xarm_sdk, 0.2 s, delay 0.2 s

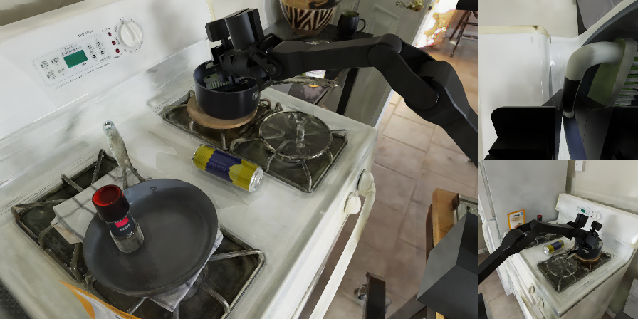R 702 -53 136, 86 -34 -37, -37 6 -93, 8. Camera 244 500 508, 40 -58 -71, -82 -58 2
arm.set_servo_cartesian([702.4, -52.6, 135.5, -111.8, -4.0, -109.8])
arm.set_gripper_position(78)

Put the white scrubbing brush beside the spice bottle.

arm.set_servo_cartesian([702.8, -52.6, 156.6, -111.4, -3.9, -109.8])
arm.set_gripper_position(0)
